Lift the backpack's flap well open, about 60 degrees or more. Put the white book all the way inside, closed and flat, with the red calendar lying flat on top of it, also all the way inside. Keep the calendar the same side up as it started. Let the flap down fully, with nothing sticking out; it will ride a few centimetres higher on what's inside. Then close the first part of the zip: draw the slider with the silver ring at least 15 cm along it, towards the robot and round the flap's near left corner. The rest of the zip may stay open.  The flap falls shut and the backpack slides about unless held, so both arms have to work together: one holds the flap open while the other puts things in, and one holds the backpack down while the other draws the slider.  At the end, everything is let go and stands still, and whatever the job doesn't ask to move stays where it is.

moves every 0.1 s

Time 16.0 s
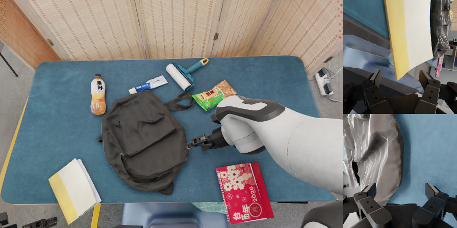C566 R520701298431571488571570506085e562561237 L387708233576556533551417523066e391565227

R483493512503501512500
R484492512503501512500
R484492512504501511500
R487493511504501510500
R490493511504501508500
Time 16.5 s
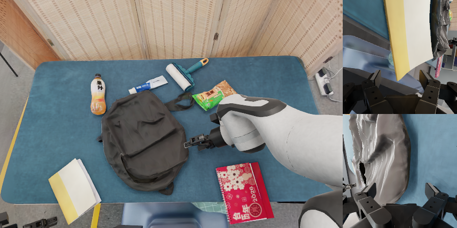C566 R516701299426566488566575506085e564562239 L388708233576556533551417522066e391566228

R493493510504501507500
R494492510504501506500
R494492510504501505500
R493492509504500505500
R494494507503500504500
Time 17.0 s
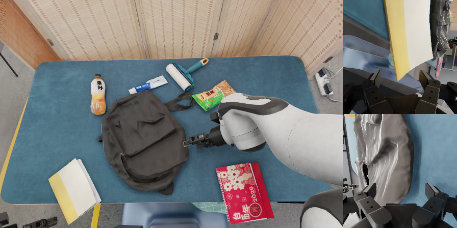C566 R515700301423563489563577507085e564563240 L388708233576556533551417522066e391566228

R497496505502500503500
R499499502
hold
hold
hold
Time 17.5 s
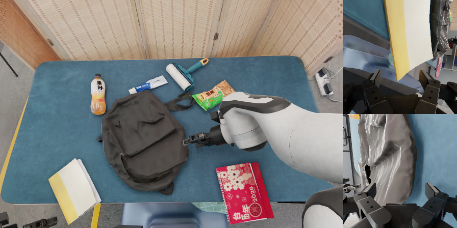C566 R515699302422562490561579508085e565563240 L388708233576556533551417522066e391566228

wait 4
R492508499 L511507504
R483517498 L523514508500499500500
R473518497 L528518509
R467517496 L529522507
R472512498 L523519502
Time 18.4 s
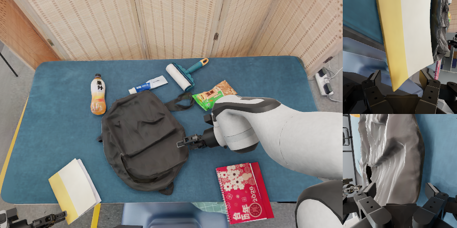C566 R507702300421560490560580507085e564565243 L394711237577554535549416522066e391567229

R480508500 L516516500
R491504502498501498500 L509512498499501503460
R496501503495502499500 L505509497499501503460
R499496505487503500500 L503507496499501503460
R500490506480504502500 L503506496498501502460
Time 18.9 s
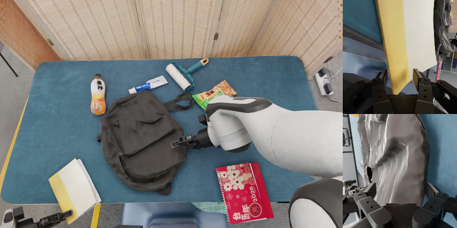C566 R503702300420559488559581501085e563566244 L397713237577554535549416522040e390568231

R503488507478504504495 L503505496498501502460
R506489508478504504495 L503505496498501502464
R507491507479505504493 L503504497499501502474
R507492506479505504500 L502504498499501502479
R507493506478506506492 L501502497500501500480
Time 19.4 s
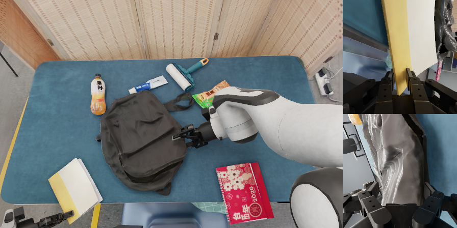C566 R503696303414548481552583477075e566568247 L397713237577554535549416522019e390568231

R507492507477508507500 L501500497500501499481
R507492508477509507493 L500493496501501496490
R507492509476510508500 L498488495502501495482
R505493510478511508492 L497484495503501492484
R504494510480513507500 L496480494504502490486
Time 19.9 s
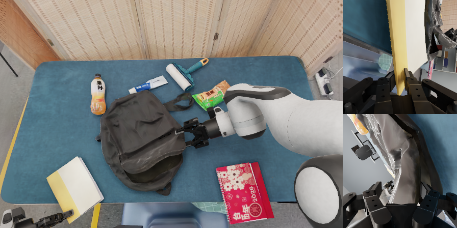C566 R505692306408533481538578450065e570572250 L399709238580546538542411519012e390568230

R503495510481513507494 L496478494504502487488
R502495509482513506500 L497475494505502485488
R502494509482513506495 L495470493504502486489
R503494508483513506500 L494465492503502489490
R503494507483514506494 L506471499500503491490
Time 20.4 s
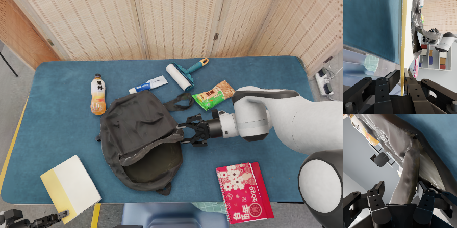C566 R505689311403522492521569431057e573574251 L399700239586532540530405512010e388569229

R503495505483515505500 L520476507497503492490
R502496503483516505494 L532480515495503493490
R502496502483516505500 L541482520494504494490
R502496501484516504495 L545483524494503494490
R501495501484516504500 L544485525494503495490
